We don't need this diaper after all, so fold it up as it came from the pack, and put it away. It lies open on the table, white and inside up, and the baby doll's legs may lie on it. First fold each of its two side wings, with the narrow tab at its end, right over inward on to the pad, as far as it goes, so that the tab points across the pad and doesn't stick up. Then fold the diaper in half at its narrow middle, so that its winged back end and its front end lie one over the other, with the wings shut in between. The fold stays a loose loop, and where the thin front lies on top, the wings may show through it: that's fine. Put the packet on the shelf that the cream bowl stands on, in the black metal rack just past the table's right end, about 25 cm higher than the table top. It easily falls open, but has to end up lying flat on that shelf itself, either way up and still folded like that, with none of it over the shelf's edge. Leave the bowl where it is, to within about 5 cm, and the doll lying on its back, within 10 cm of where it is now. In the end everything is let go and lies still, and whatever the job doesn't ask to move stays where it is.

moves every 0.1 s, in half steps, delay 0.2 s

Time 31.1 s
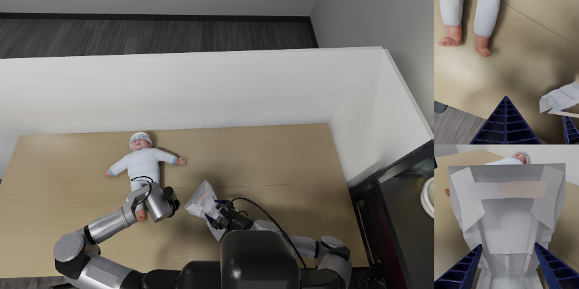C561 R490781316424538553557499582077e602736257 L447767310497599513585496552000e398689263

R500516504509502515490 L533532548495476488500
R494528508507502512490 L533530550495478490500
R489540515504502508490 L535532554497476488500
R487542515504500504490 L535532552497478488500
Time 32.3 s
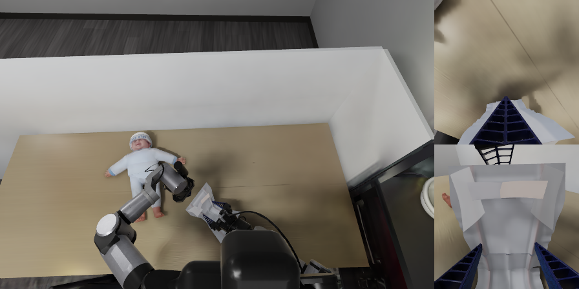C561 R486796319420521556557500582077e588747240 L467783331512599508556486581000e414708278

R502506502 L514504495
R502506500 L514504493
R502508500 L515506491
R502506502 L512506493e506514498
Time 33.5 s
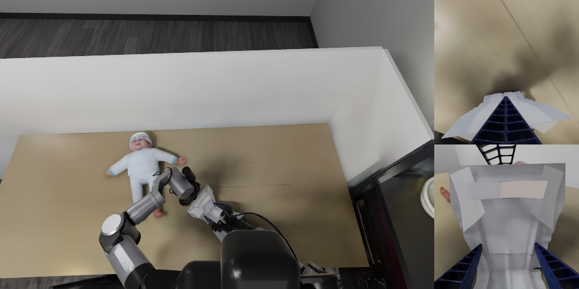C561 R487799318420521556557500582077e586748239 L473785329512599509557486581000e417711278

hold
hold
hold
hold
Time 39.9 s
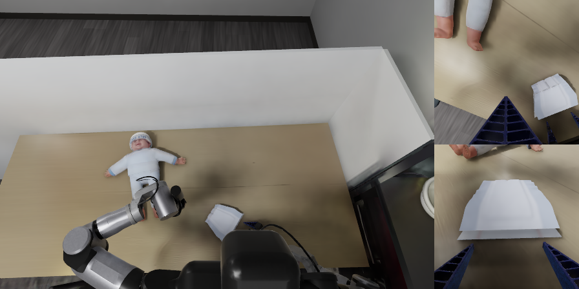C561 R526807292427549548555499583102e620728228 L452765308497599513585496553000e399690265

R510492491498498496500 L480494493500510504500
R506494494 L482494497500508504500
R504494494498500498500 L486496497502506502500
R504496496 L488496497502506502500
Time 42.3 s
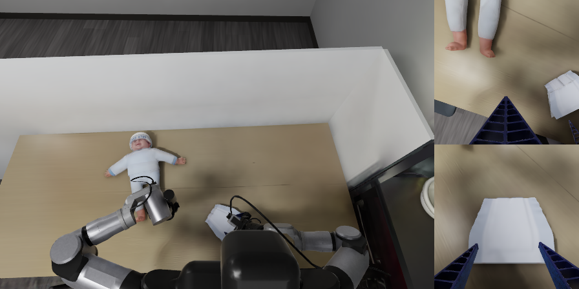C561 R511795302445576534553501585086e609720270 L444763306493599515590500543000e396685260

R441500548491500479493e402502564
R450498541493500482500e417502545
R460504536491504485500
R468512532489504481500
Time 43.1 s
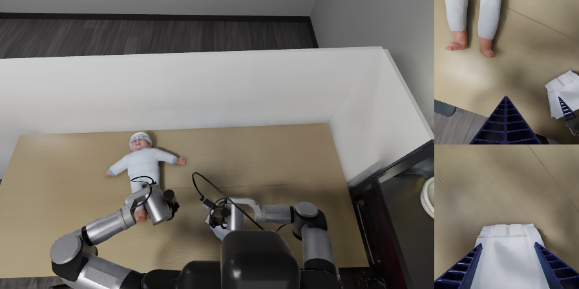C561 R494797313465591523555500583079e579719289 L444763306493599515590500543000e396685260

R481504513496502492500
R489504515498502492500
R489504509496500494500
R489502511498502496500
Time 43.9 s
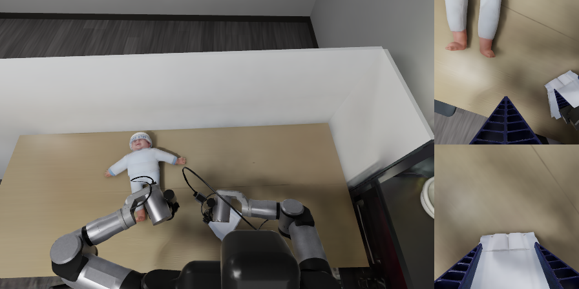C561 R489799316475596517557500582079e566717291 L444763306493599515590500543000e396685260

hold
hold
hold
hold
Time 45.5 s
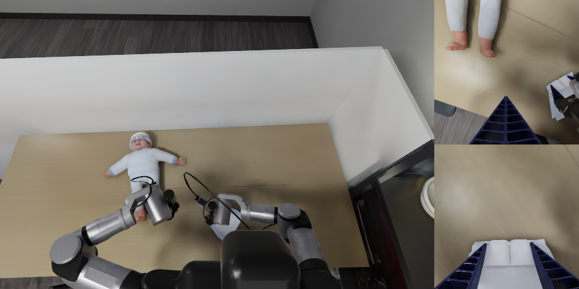C561 R492811315476596516555500583048e565721288 L444763306493599515590500543000e396685260

R502500500500500500478
R502500500500500500478
R490456507507500510490
R481412515513500519490
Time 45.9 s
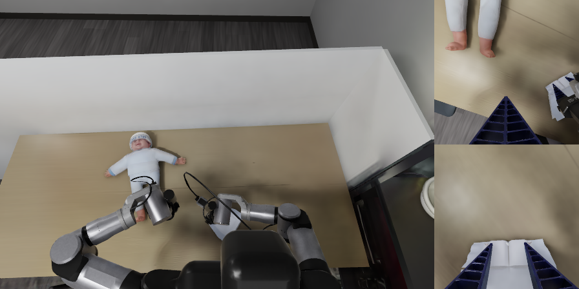C561 R492811315476596516555500583048e566721288 L444763306493599515590500543000e396685260

R471388518518498525490
R471388514518498525490
R482434507509498513490
R492478500
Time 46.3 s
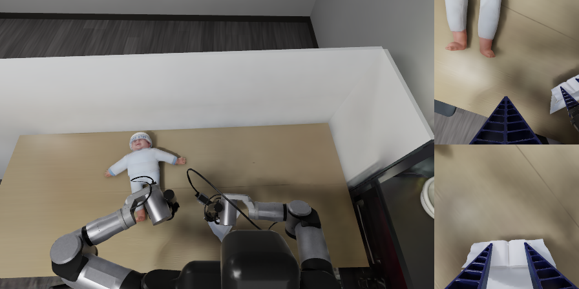C561 R489794318464590525556500583048e573718290 L444763306493599515590500543000e396685260

hold
hold
hold
hold
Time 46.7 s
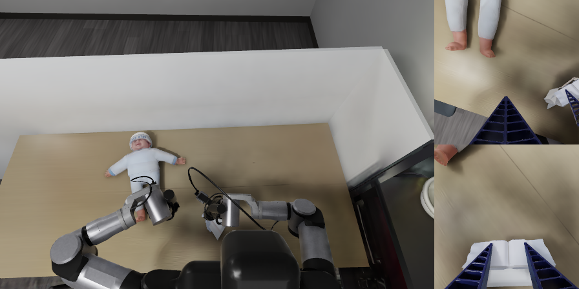C561 R487789318460588527555500583048e576716291 L444763306493599515590500543000e396685260

hold
hold
hold
hold
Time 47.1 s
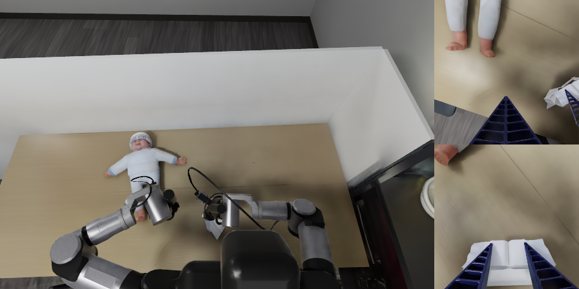C561 R487788318460588527555500583048e576716291 L444763306493599515590500543000e396685260

hold
hold
hold
hold
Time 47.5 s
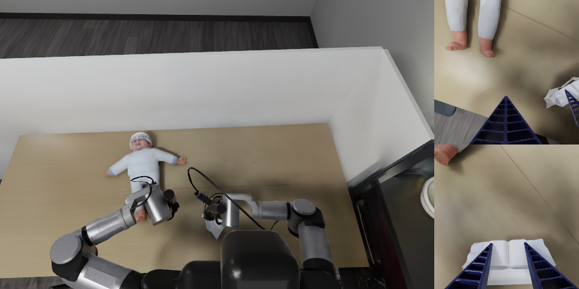C561 R487788318460588527555500583048e576716291 L444763306493599515590500543000e396685260

hold
hold
hold
hold
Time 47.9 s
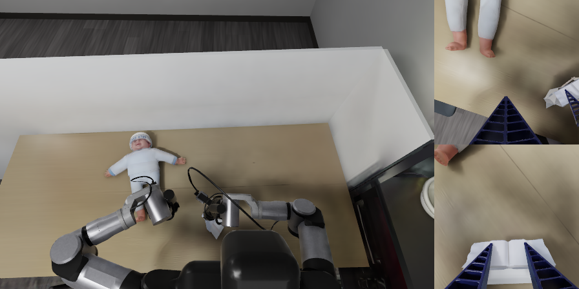C561 R487788318460588527555500583048e576716291 L444763306493599515590500543000e396685260

hold
hold
hold
hold
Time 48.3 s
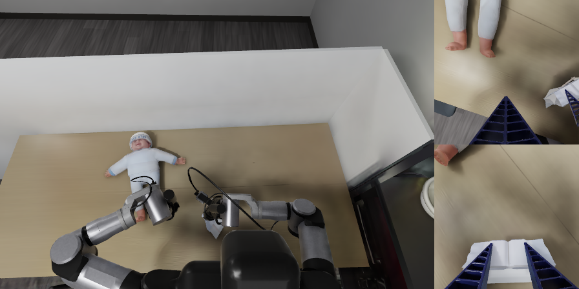C561 R487788318460588527555500583048e576716291 L444763306493599515590500543000e396685260

hold
hold
hold
hold
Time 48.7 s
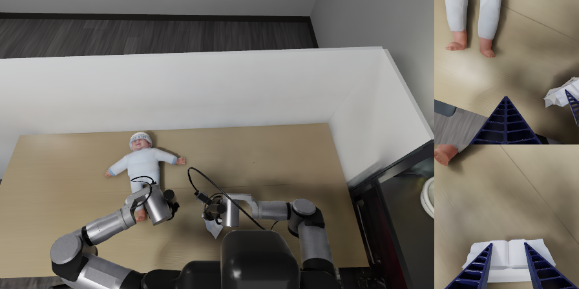C561 R487788318460588527555500583048e576716291 L444763306493599515590500543000e396685260

hold
hold
hold
hold
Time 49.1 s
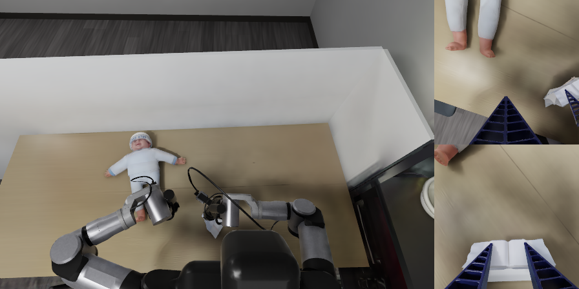C561 R487788318460588527555500583048e576716291 L444763306493599515590500543000e396685260

hold
hold
hold
hold
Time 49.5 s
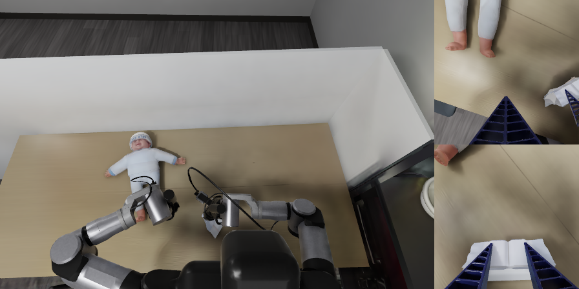C561 R487788318460588527555500583048e576716291 L444763306493599515590500543000e396685260

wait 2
R500498502500502502490e504502498
R499488510502504504490e508506496
R499476520504508508490e512510493
R502464534505512512490e519514489
R509454546507516514490e523518485
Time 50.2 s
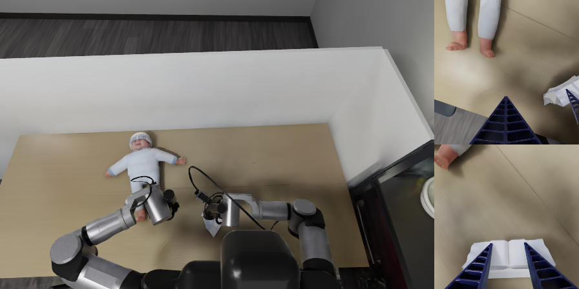C561 R487787319459587528557500582048e576717290 L444763306493599515590500543000e396685260

R520442559509522515490e527522480
R534434570511526519490e533524476
R553428583513532519490e538526472
R580424591513538517490e538526468
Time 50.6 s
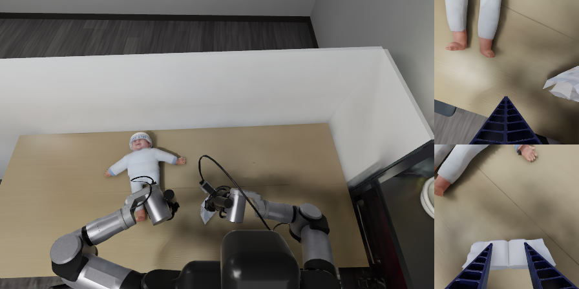C561 R490774332454579541569502573048e582721286 L444763306493599515590500543000e396685260

R606420598515544517490e540528464
R638420600519550515490e546526457
R668422592519554511490e547526453
R697426580521556509490e547524449
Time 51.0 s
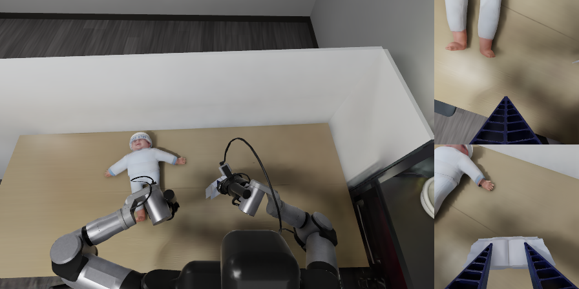C561 R511758352462568563588504548048e590727279 L444763306493599515590500543000e396685260

R724428565520560507490e549522443
R747430539520564501490e547518443
R761428512520566499490e545514441
R765430482520568495490e544510437
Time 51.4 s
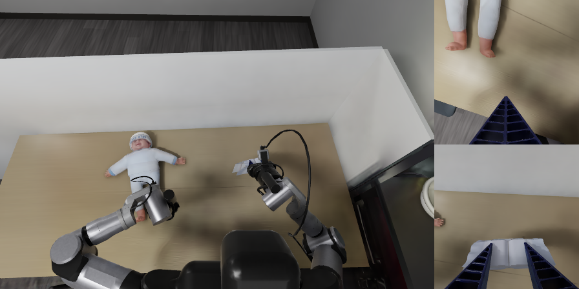C561 R550745365487558581599504513048e598731269 L444763306493599515590500543000e396685260

R764428454520568493490e542506437
R748426427519564491490e540504437
R735424404517562487490e536500438
R708424387515558485490e533498442
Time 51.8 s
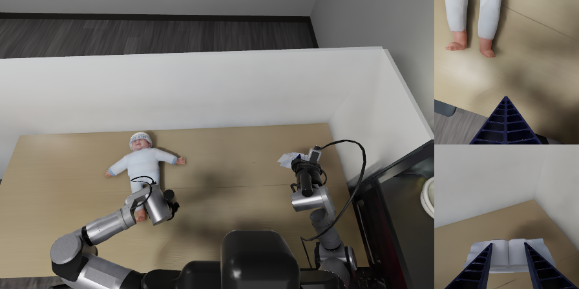C561 R611728358536543583592501460048e608732256 L444763306493599515590500543000e396685260

R683422379515554485490e529494444
R653426377515548485490e525494448
R625430382513542487490e521492453
R596440394511536487490e518492461
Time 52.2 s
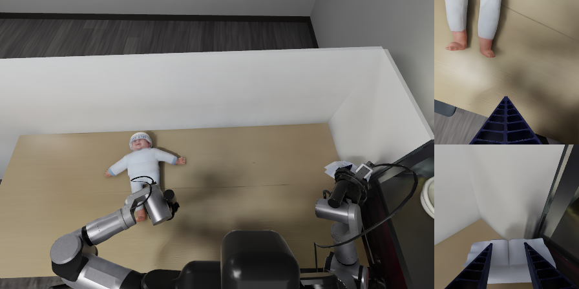C561 R650713334569530566569499428048e614732245 L444763306493599515590500543000e396685260

R573446411509530489490e514492469
R548462435508520492490e511494477
R528474460506512494490e505496484
R509490483e504498494
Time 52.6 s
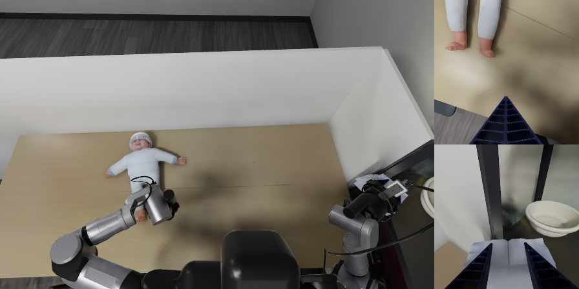C561 R665704317583522552553500415048e617731239 L444763306493599515590500543000e396685260

R502494496
R500496500
hold
hold
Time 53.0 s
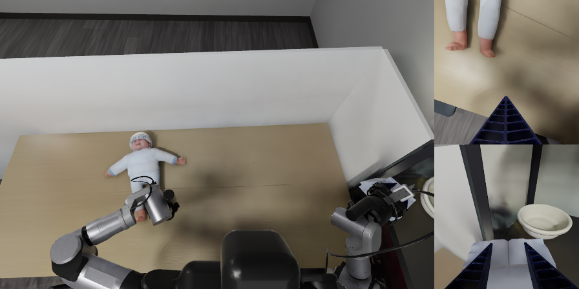C561 R667702314585520549550500413048e617730237 L444763306493599515590500543000e396685260

R502496498
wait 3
R510506473500506500490
R523514445500514502490
R526520436498518502490
R526518436498518502490
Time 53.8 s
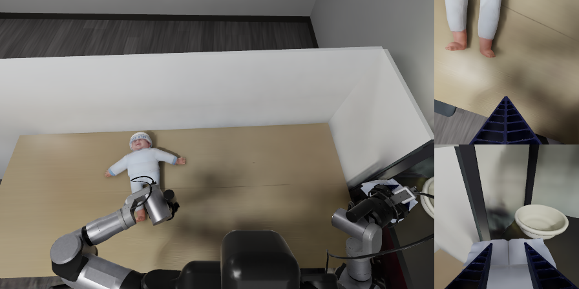C561 R668702310586519546547500412048e617731235 L444763306493599515590500543000e396685260

R526520434500516502490e474522475
R526518434500516502490e471526478
R524520436498518502490
R526518434498518502490
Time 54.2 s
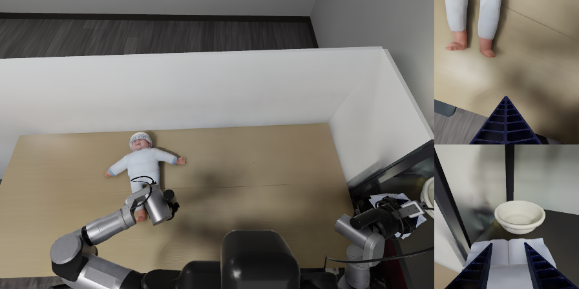C561 R675706295592521534535500406048e613734229 L444763306493599515590500543000e396685260

R524520436500516502490
R524518434500516502490e471518480
R526520432498516504490e469520486
R524518436500516504490
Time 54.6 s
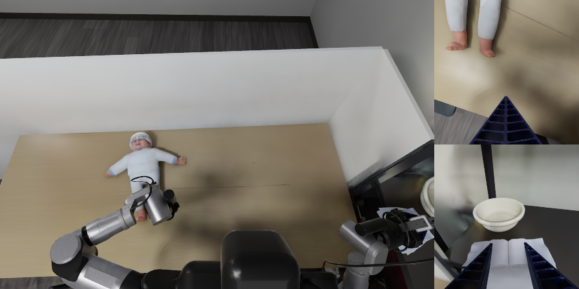C561 R680710282595522523523499403048e609737223 L444763306493599515590500543000e396685260

R524518436500514504490
R526520432498512506490
R524520434498510508490
R530520438499510510490e489504487
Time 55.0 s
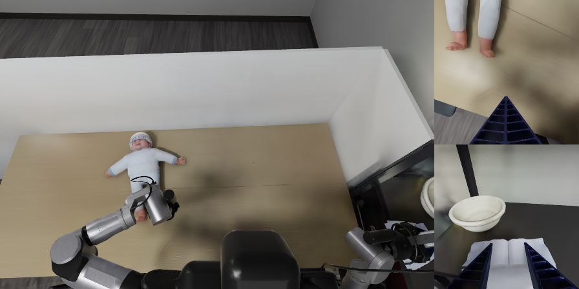C561 R685713269596525513514500401048e605739220 L444763306493599515590500543000e396685260

R538522438499510512490e498500494
R539522442499510514490
R543522443499510516490
R549522449499508518490
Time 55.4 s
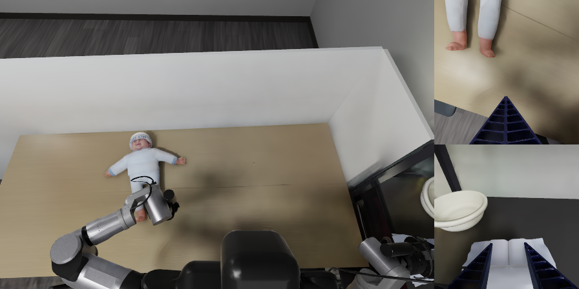C561 R691717258595532508508500400048e605738217 L444763306493599515590500543000e396685260

R549522451499508518490
R554524461497506522490
R560526470498504526490
R561526474500504526490
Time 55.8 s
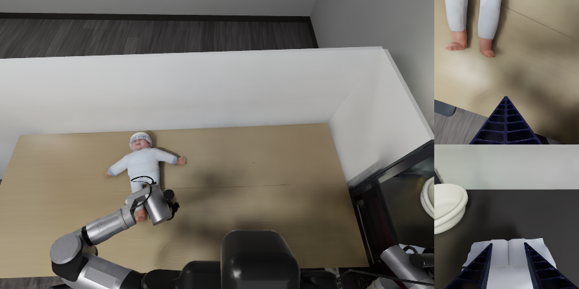C561 R702721248589545503503500400048e612733216 L444763306493599515590500543000e396685260

R561530482500504526490
R564532490500502528490
R554528495501502524490
R552534497501502524490
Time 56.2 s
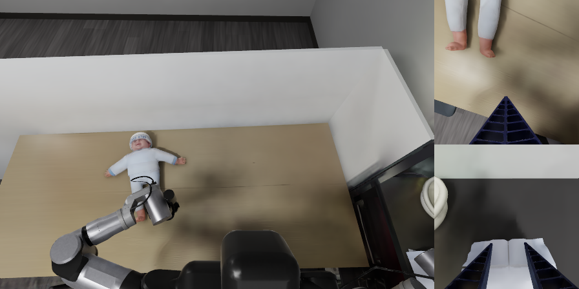C561 R715726245579561501502499400048e622723219 L444763306493599515590500543000e396685260

R554542499499500524490e539442514
R550540499499500522490e537440514
R530530494499502516490
R520530497501500514490
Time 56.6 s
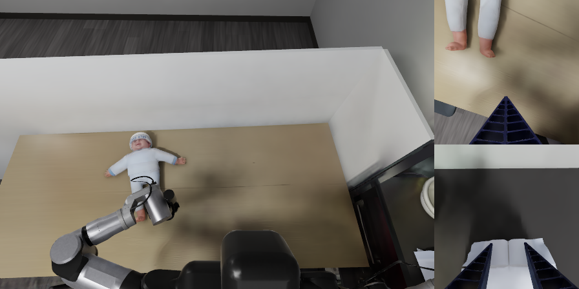C561 R726732245569572501501500400048e630713223 L444763306493599515590500543000e396685260

R518532501501500512490
R516530501499500512490
R512526501499500510490
R510522499500500508490
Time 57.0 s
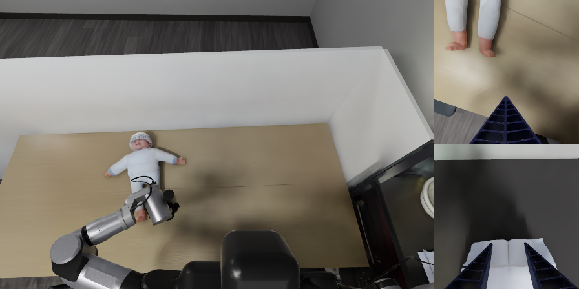C561 R730737244564577500501500400048e633707225 L444763306493599515590500543000e396685260

R506518500500500506490
R506514502500500506490
R506514502
R504514502500500504490
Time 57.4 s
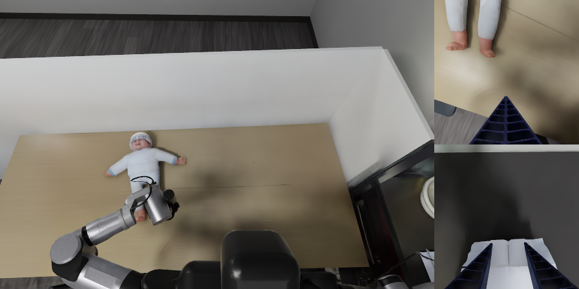C561 R732741244560580500500500400048e635702228 L444763306493599515590500543000e396685260

R504514502500500506490
R504510502
R500508500
R498506500
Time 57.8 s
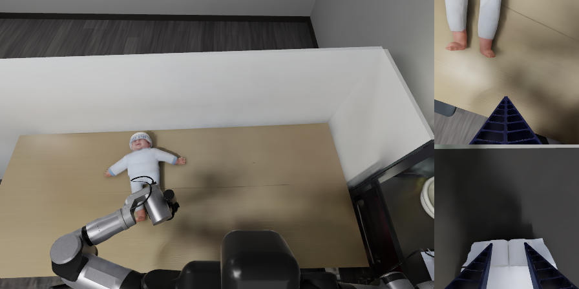C561 R734742244558582500500500400048e636700229 L444763306493599515590500543000e396685260

hold
hold
hold
hold
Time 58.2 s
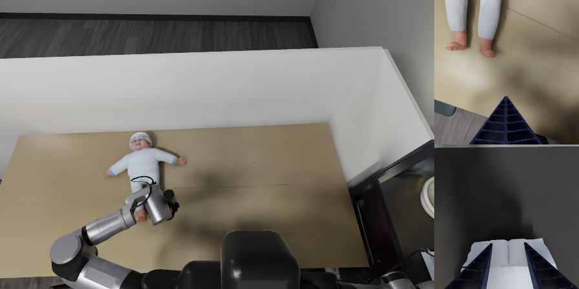C561 R734743244558582500500500400048e636699230 L444763306493599515590500543000e396685260

hold
hold
hold
hold
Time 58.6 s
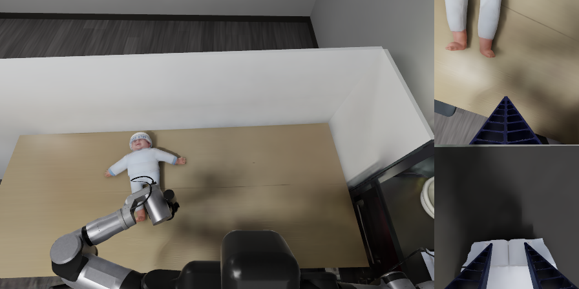C561 R733743244557582500500500400048e636699230 L444763306493599515590500543000e396685260

hold
hold
hold
hold
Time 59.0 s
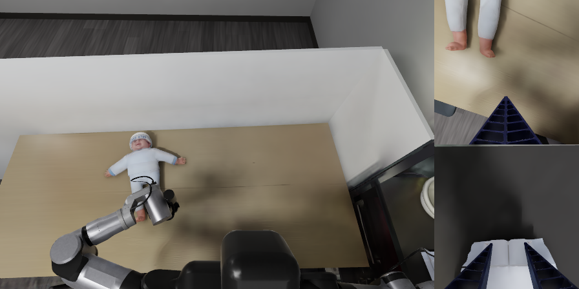C561 R733743244557582500500500400048e636699230 L444763306493599515590500543000e396685260

hold
hold
hold
hold
